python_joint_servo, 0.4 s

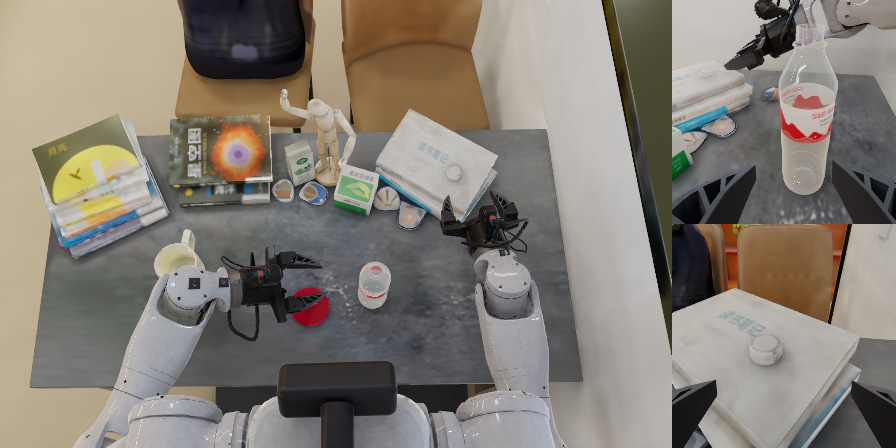R joints 75 68 -88 -101 19 21 4, 492 -279 109, 91 10 -40, 11 -99 0, 89. L joints 101 -53 -77 -108 -13 8 -59, 311 42 148, 18 -91 -38, -98 -19 0, 61. Camera 13 -9 1305, 34 1 -94, -1 -100 -2
right.servo_j([1.316, 1.182, -1.527, -1.770, 0.334, 0.368, 0.066])
right.gripper.move(0.089)
left.servo_j([1.764, -0.927, -1.350, -1.886, -0.228, 0.137, -1.034])
left.gripper.move(0.061)

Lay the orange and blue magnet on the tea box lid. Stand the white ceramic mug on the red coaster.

right.servo_j([1.275, 1.166, -1.508, -1.802, 0.343, 0.390, 0.076])
right.gripper.move(0.090)
left.servo_j([1.835, -0.877, -1.430, -1.936, -0.250, 0.165, -1.017])
left.gripper.move(0.060)
